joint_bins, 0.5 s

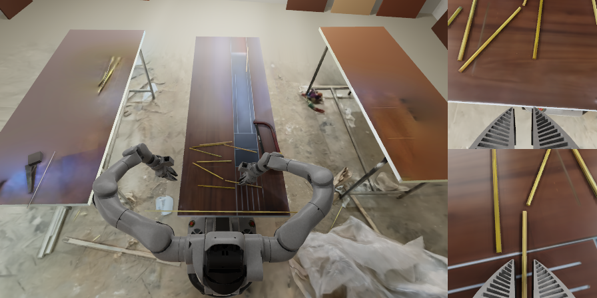R joints 14 -51 -125 -100 58 -30 31, 507 -111 22, 7 40 -91, 98 -20 -1, 24. L joints -24 66 134 -84 -41 3 -59, 508 299 77, 3 -42 -91, -100 -8 1, 25. Camera -179 18 1380, 57 -1 -82, 0 -100 2

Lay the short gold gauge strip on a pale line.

126 128 128 129 127 130 127 36 128 128 128 128 128 128 128 56
